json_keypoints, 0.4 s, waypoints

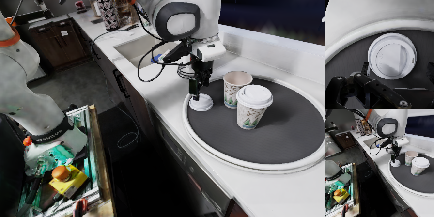R 531 -116 67, -1 0 -100, 84 54 0, 88. Camera 253 -518 447, 21 72 -67, 90 -41 -15
{"arm": {"points": [531.6, -116.1, 187.2, 485.5, -144.9, 67.4, 576.2, -86.3, 67.1]}}

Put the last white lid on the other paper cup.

{"arm": {"points": [530.2, -119.4, 155.6, 484.1, -148.2, 35.7, 575.0, -89.4, 35.5]}}
